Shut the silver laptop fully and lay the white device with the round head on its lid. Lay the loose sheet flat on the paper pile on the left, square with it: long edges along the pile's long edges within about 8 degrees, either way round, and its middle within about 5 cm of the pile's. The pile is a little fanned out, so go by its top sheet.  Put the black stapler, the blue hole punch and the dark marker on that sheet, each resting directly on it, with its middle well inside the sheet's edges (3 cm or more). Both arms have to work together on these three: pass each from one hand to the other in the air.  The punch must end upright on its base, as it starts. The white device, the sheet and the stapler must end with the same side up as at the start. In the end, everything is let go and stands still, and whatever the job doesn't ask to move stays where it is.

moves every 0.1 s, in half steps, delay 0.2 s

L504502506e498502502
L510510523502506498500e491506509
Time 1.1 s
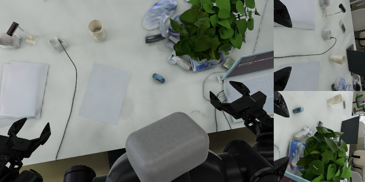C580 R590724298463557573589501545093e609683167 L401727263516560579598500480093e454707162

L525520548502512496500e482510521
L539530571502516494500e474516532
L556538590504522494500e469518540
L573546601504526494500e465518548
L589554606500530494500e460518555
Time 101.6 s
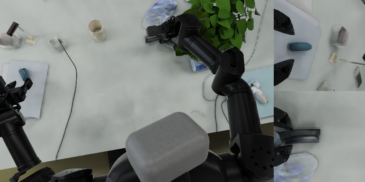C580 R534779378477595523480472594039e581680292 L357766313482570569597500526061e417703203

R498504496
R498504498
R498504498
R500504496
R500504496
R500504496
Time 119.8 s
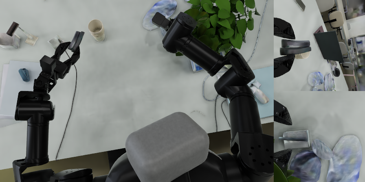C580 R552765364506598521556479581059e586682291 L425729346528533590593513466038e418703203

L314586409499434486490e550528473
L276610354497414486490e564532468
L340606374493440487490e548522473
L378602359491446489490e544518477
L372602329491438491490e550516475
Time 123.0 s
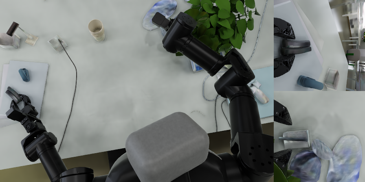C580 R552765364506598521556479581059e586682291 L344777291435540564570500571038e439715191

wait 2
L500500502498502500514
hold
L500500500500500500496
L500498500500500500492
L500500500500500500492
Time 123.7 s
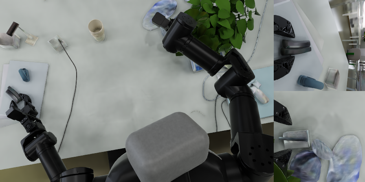C580 R552765364506598521556479581059e586682291 L344777291435540564570500571046e439715191

hold
hold
hold
hold
L500500500500500500512
L500500500500500500512
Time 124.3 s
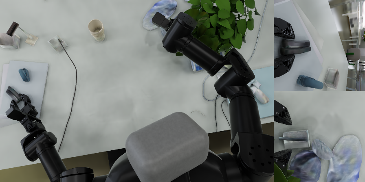C580 R552765364506598521556479581059e586682291 L344777292435540564571500571039e439715191

L502496498500500500520
L502494496500500500514
L504490494500500500509
L507488492
L507484490
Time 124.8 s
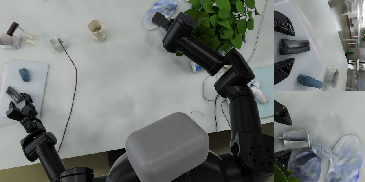C580 R552765364506598521556479581059e586682291 L345776291435540565571500571060e439714189

L509482491
L509482489e494490474
L509482491e494490474
L509480491
L509480493
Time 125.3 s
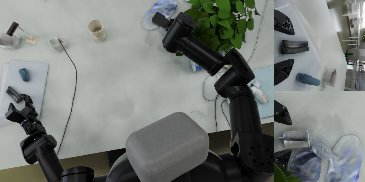C580 R552765364506598521556479581059e586682291 L347772289435540564570500571060e439713185

L507480490
L507482490
L507484492
L505488492
L502494496
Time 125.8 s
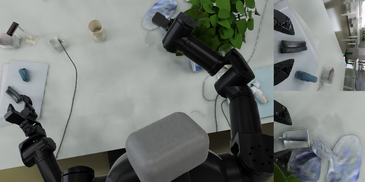C580 R552765364506598521556479581059e586682291 L348768287435540565571500571060e439712181

hold
hold
hold
R506506500500504500488
R510512503500506500488
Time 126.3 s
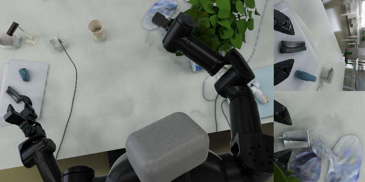C580 R552765364506598521556479581059e585682290 L349767287435540565571500571060e440712179

R516524505498508498467
R516530505498510498473
R514530505500508500479
R510528505500504500491
R510524501
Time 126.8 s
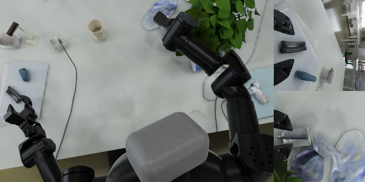C580 R554769365507598520560479577029e583683290 L349767287435540565571500571060e440712179

R506518500
R506516500
R504516500
R504514500
R504512498
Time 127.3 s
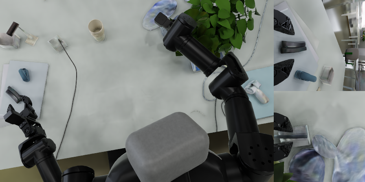C580 R555773366507598520561480577023e581684290 L349767287435540565571500571060e440712179

R504512500
R502512500
R502508498500502500477
R504504498500502500477e504494504
R504504498500500500484e504492504
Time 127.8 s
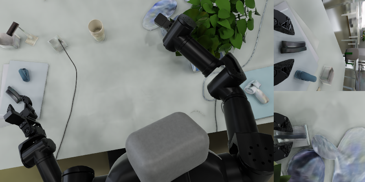C580 R555775367507598520561480577020e580684289 L349767287435540565571500571060e440712179

R504502498500500498492
R506502498500500498492
R498504496498500500492
R500504496
hold
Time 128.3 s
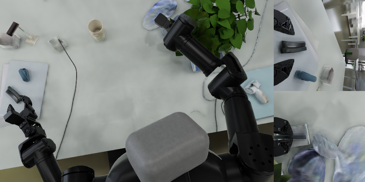C580 R555775367508598521561479576009e580684290 L349767287435540565571500571060e440712179

hold
hold
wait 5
R498492496
R498482496
R490462493
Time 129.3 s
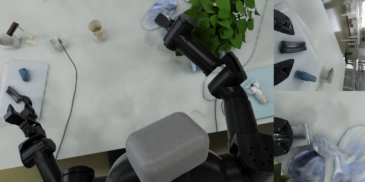C580 R555775366508598520561480576009e581683290 L349767287435540565571500571060e440712179

R484444495502498502492
R459440483504488506492
R446440472505482510492
R437456461505478512492
R441470460503478512492
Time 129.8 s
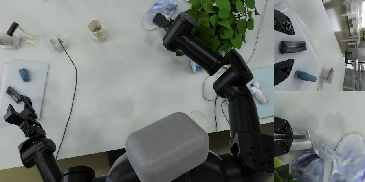C580 R550766362505598520558481579009e585682290 L349767287435540565571500571060e440712179

R445476462503478512492
R467484480504486506492
R467486478502486506492
R454480469503482510492
R441478460503476512492
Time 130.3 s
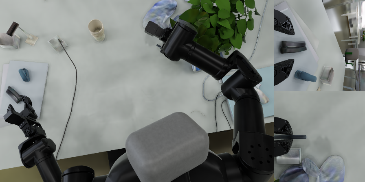C580 R537760352492597521545485588009e593684288 L349767287435540565571500571060e440712179

R462486473501484508492
R466484476501486508492
R454480467503482510492
R441478458503476512492
R462486473501484508492e512488505
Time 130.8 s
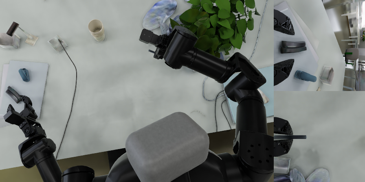C580 R526756344481596521533487593009e596684287 L349767287435540565571500571060e440712179

R466486474501486508492e512486505
R458476475505482508492
R442474464505476512492
R462482475503484508492
R467484478502486506492
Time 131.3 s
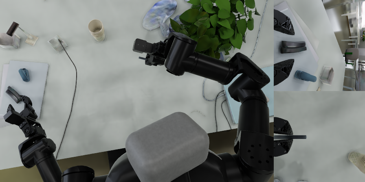C580 R512752333467593517515488598009e599683287 L349767287435540565571500571060e440712179

R454480469503482510492
R441476460503476512492
R464484475502484506492e502488506
R465484478504486506492
R452476473505482510492
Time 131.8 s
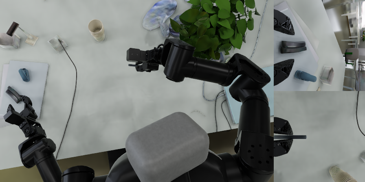C580 R502749325459590511502488599009e599683287 L349767287435540565571500571060e440712179

R443476460503476512492
R464484475503484508492
R463484477503486508492
R458482473503484508492
R456480471503482508492
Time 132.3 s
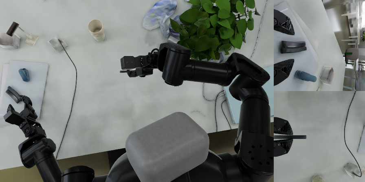C580 R492745318450587507489486598009e598682288 L349767287435540565571500571060e440712179

R463482477503486508492
R479488488502492504492
R481490489502494504492
R480490493502492504492
R482490493502492504492
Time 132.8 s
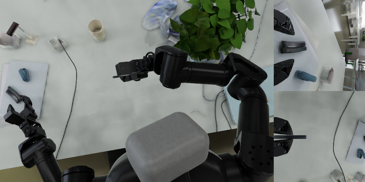C580 R484742311445583501479484596009e596681289 L349767287435540565571500571060e440712179

R486492495
R488492499502496502492
R488492499
R492494501504498502492
R490494499504496502492
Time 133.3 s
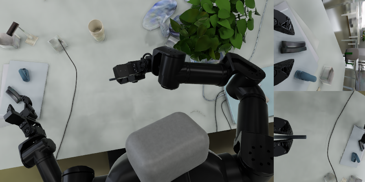C580 R480741309443582498474484595009e595681289 L349767287435540565571500571060e440712179

R488492497
R494494500
R498494504
R500496506
R500496506
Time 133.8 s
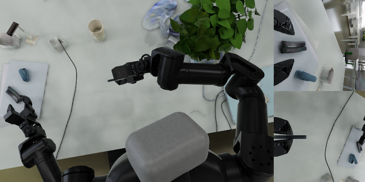C580 R478741307442581498473483595009e595681289 L349767287435540565571500571060e440712179

R500496506
R500496506
R500496504
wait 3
L511492519502506500500e496500504
L539470573504520500500e485500517
L584438644508540501500e468498534
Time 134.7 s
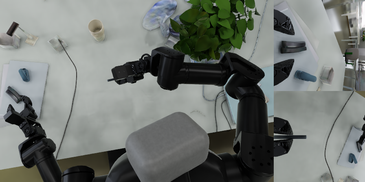C580 R478740308442581498473482595009e595681289 L349767287436540565571500570060e439712180

L632396704514562503500e452494553
L685372722514578507500e441488564
L730358709509588511500e433480573
L650408621505556508500e457484547
L666408592503560510500e454478549
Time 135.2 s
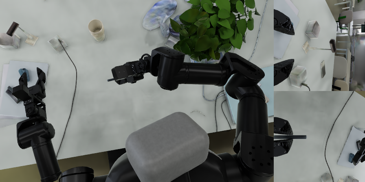C580 R478740308442581499473482595009e595681289 L387744332480534592598498522060e429709191

L733410577495582516500e438462562
L781388554494600524500e424446577
L753430490484596529500e425434571
L711470435476588532500e432426561
L659496399472578534500e436422550
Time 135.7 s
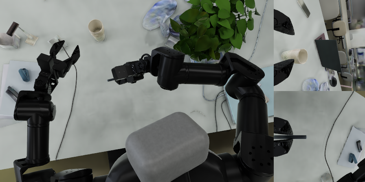C580 R478740308442581499473482595009e595681289 L443724344540541582588509453060e414699206

L607516377468566534500e445422538
L559526370466552534500e454424527
L525528375466540530500e461432517
L504524392470530524500e471442510
L492518419479520519500e480456503
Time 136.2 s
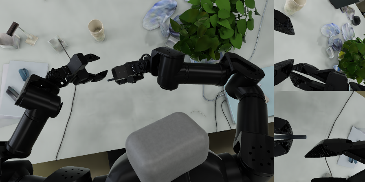C580 R478740308442581499473482595009e595681289 L469727314559573536547506412060e401683215

L491510451487512511500e488474501
L495504480496504506500e494488500
L496500496
hold
hold
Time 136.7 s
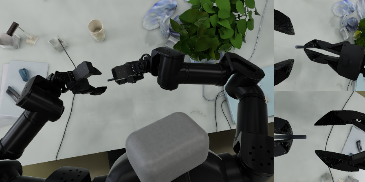C580 R478740308442581499473482595009e595681289 L468730303555581522538500407060e398676216

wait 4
L502504500500500500495
L506508502500500500495
L510512505500500500480
L512512505500500500483
L508508505500500500487
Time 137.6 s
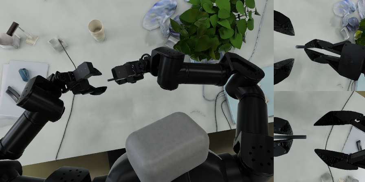C580 R478740308442581499473482595009e595681289 L469731303554581522538500407053e398676216

L508508505500500500488
L508510505500500500491
L510512505500500498494
L506508504
L504508504
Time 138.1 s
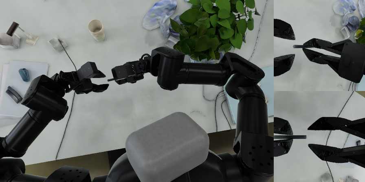C580 R478740308442581499473482595009e595681289 L471733304555581522537500407034e399678217

L506508504
L508508503
L506506502
L504506504
L504508504
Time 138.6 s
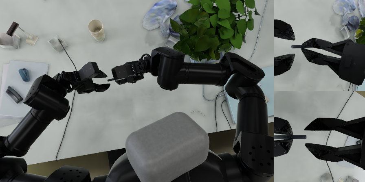C580 R478740308442581499473482595009e595681289 L472735304555581522537500407033e400680218

L506508504
L506506504
L506506504
L506506504
L506506504
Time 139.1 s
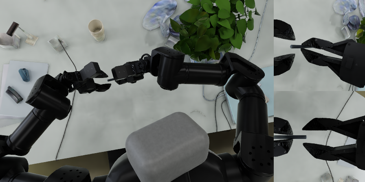C580 R478740308442581499473482595009e595681289 L472736305555581522538500407033e401680218

L506506504
L506506504
L504504502
L502502502500500500467
L500502502500500500467
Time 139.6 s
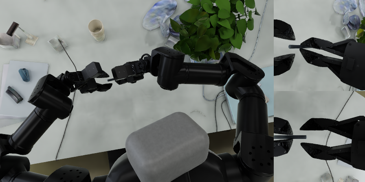C580 R478740308442581499473482595009e595681289 L474738305555581522537500407033e401681219

L500500502500500500477
L502500502500500500492
L502500502500500500492
L502500500500500500492
hold
